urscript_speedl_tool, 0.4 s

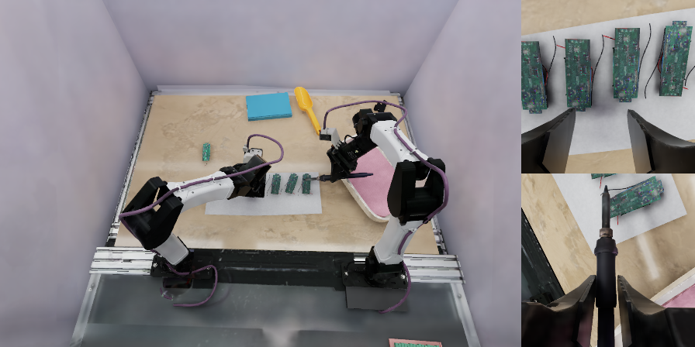R 228 855 451, -61 78 -11, 42 44 79, 23. L -52 920 436, 8 84 54, 99 -1 -13, 55. Camera 977, -2 88 48, 100 2 0

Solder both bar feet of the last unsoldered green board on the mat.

speedl(in_tool([0.117, -0.152, 0.192, 0.01, 0.56, -0.87]), a=5) # right
rq_move(255) # right
speedl(in_tool([-0.017, -0.228, -0.023, 0.04, -0.15, -0.01]), a=5) # left
rq_move(95) # left
